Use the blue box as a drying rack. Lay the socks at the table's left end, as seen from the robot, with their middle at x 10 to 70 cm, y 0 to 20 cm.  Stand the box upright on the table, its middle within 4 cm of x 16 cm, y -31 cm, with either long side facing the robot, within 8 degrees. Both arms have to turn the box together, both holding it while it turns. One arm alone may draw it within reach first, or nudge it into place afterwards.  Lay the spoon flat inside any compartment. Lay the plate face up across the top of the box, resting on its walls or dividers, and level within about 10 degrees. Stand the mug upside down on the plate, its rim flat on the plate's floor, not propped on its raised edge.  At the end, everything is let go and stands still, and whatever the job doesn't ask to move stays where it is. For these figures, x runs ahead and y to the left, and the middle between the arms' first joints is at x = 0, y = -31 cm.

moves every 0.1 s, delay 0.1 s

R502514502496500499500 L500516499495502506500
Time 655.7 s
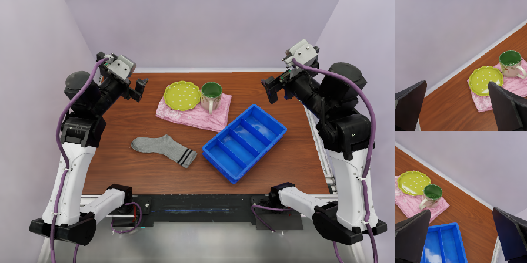C559 R550615366452510587579462548088 L455627378539497592586536464087

R505528503492499499500 L501531497490505511500
R506540505488499498500 L501545496485507516500
R506545505486498498500 L502553496482509519500
R503541501487496498500 L502556496481510520500
R502540499488495498500 L502554494481511521500
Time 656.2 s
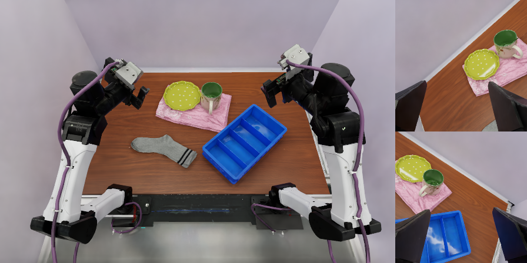C559 R553627370455523586580467551088 L455640378543516589579541455087

R503540499488495498500 L502550492482511521500
R503541499488495498500 L501546491483511520500
R503541499488495498500 L502544490484512520500
R502541500488494498500 L502544490484512520500
R502541501488494498500 L503543490484512520500
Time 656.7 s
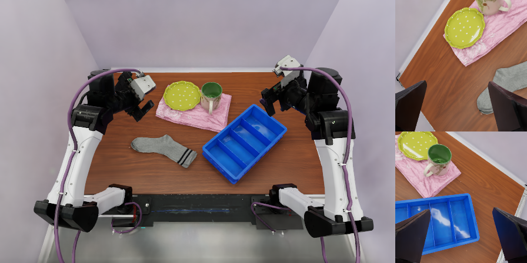C559 R556644372454539580578475557088 L453661376544548576563544436087

R502542502488494498500 L501543491484511520500
R502544503487495498500 L500543492485511520500
R503544503487495498500 L499543492485511520500
R503543503487495498500 L499543492485511520500
R504543503487495498500 L498546492484510521500
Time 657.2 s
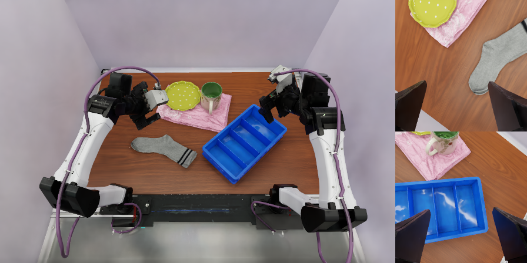C559 R559661373454553571577483562088 L454678373538572557544540420087

R503543502487495498500 L497548491483510521500
R503543502487495498500 L497550490482510521500
R504543501487495498500 L496551489481510521500
R504543502487495498500 L496552488480510521500
R502530500491496499500 L495537490486507516500
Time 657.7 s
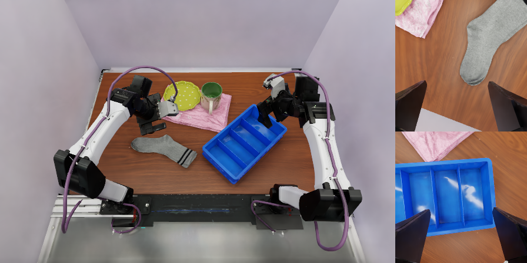C559 R562677375455567559575492566088 L454695372525590536526530408087

R501527500492496500500 L495533489487507515500
R500523500493496500500 L495528489488506513500
R501524500493496500500 L496529490488507513500
R500520500494497500500 L497524490489506510500
R500516500496497500500 L496520490490505509500
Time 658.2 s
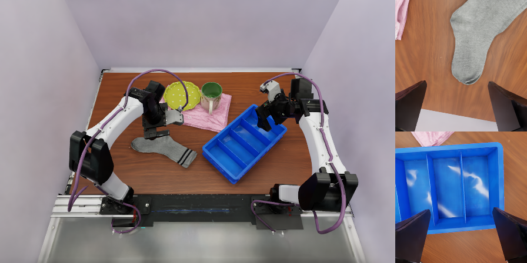C559 R564688376455574550574498568088 L453707371512597522515520403087

R499512501497497500500 L496515490491505508500
R500512502497497500500 L497516490491505508500
R500513502497498501500 L498515490491504508500
R500512501497498501500 L497513490492504507500
R500509501 L497511490493504507500
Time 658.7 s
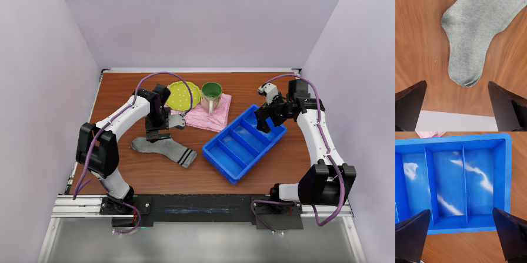C559 R564693376455577545573502568088 L453712370505599515511515402087

R500508503499498500500 L497510491493504506500
R500509503499498500500 L497511490492504506500
R499507503 L497509490493503505500
R499504502 L498506491494503504500
R499501502 L498502491495503503500
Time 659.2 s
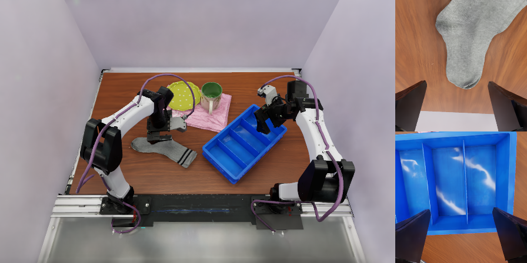C559 R565696376456579543573504569088 L453716370501599512508512401087

R499501502 L498501491495502503500
R499501502 L498501491495502503500
R499501502 L498501491495502503500
L498501492496502502500
L499499495497501501500
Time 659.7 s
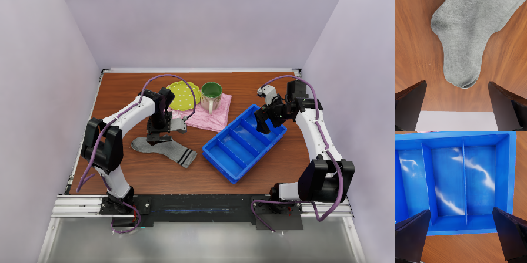C559 R565696376456579543572503569088 L452716369499600509507509401087

L499498498
hold
L501499502
L502499503
L502499503
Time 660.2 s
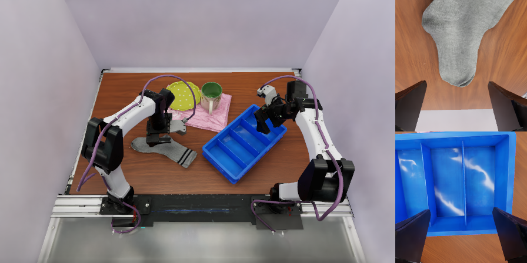C559 R565697376455578543572503569088 L452716367498600506506506400087

L501499502
L501499502
hold
hold
hold
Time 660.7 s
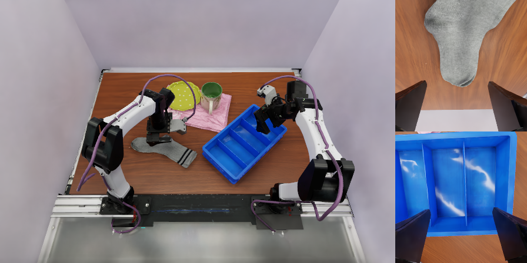C559 R564697376455578543572503570088 L452716368498600507506507400087

hold
hold
R499506502494499495471 L498512499
R498512504488499489471 L497523498
R499517507483500483479 L495533496
R500515507481500479500 L494539493
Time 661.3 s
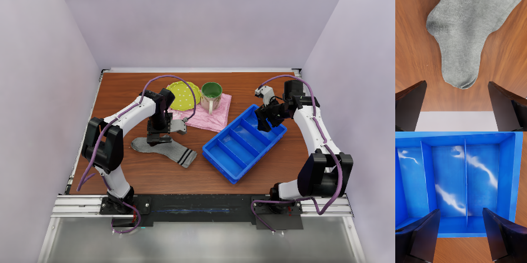C559 R563700377456582537570506571059 L452718368499600508506508400087

R504513505481501477500 L496536497
R507512503481503476500 L497532500
R508514500480503475500 L498529502
R508514499479503475500 L498529501
R508520497482503477500 L497528500
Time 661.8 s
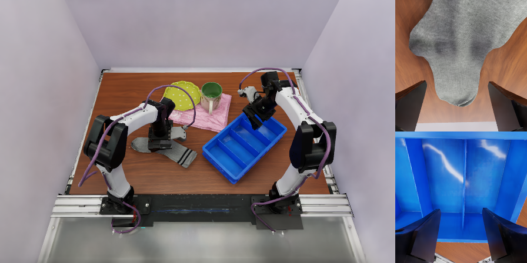C559 R561709382475596515568506573059 L451729367498600507505507400087

R509522496485503480500 L497526499
R510520493488503483500 L496522499
R509514495493503487500 L496515499
R508509498497502491500 L496510499
R506506499500502493500 L496510497
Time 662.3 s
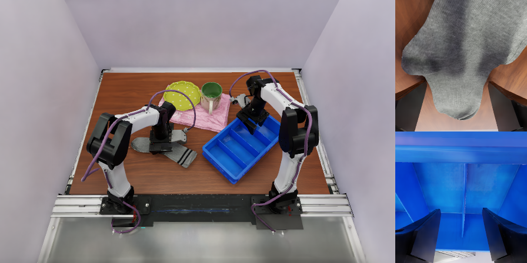C559 R561721382491600498570508571059 L452735367499600507505507400087

R505507498500502494500 L495509497
R505509497500502494500 L496509497
R505509497499501494500 L496509497
R505509498499501495500 L496508498
R504509498499501495500 L496506497
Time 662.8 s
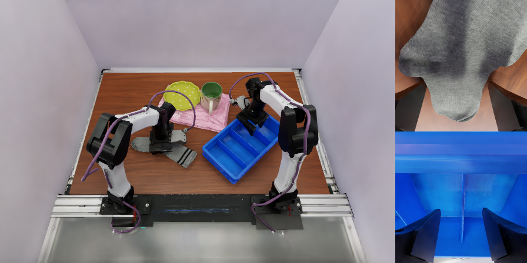C559 R561724382492600498570507571059 L451736367499600507505507400087

R504509497499501495500 L496506497
R504505496499501495500 L496506497
R504502497499501495500 L496506497
R504500497499501495500 L496507497
R505500496499501495500 L496506497
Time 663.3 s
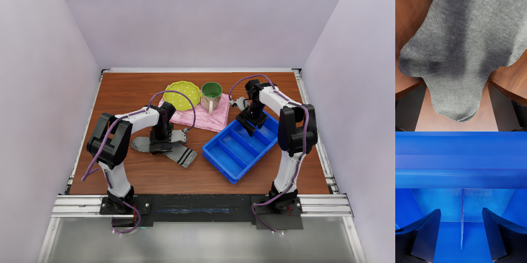C559 R561726382492600499570507571059 L451736367499600507505508400087

R505500496499501495500 L496506497
R505500495499501495500 L496506497
R504499496499501495500 L496506497
R503499496499501496500 L496506497
R502499497 L496506497
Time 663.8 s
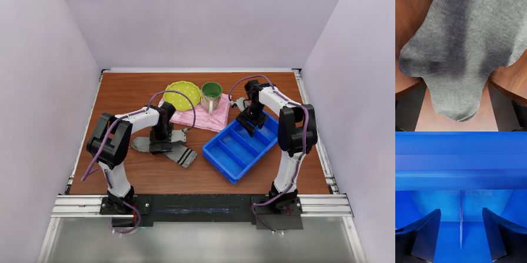C559 R562727382495600499571504571059 L451736367499600507505508400087

R502499497 L496507497
R501499498 L496507497
R500499498 L496506497
R500499498 L496506497
L496506497
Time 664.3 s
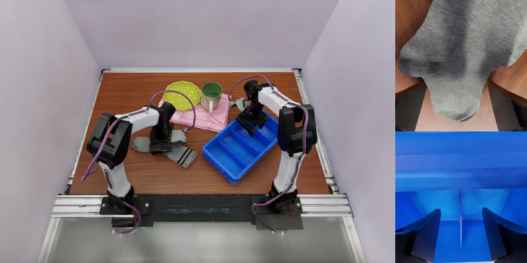C559 R562727382497600499571503570059 L451736367499600507505508400087

L496506497
L496506497
L496506497
L496506497
L496506497
R499500501500500501460 L496503497499500501460
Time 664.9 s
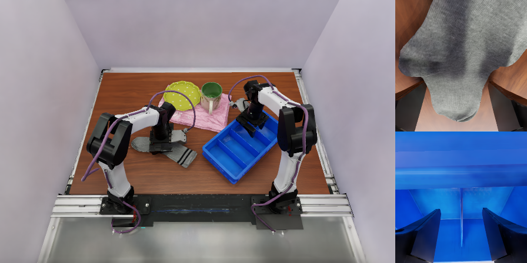C559 R563727382497600498571503570059 L451736367499600507505508400087

R499500501500500501460 L496500497499500501460
R499500501500500501460 L496500497499500500460
R500500501500500501480 L497500497499500500460
R500500501500500500485 L497500497499500501460
L497500497499499500460
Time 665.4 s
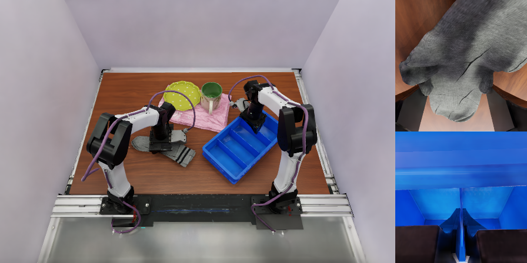C559 R562727381497600498572503570003 L451736367499600507505507400079

L497500497
L497500497
L482500497
L467500497
L462500497
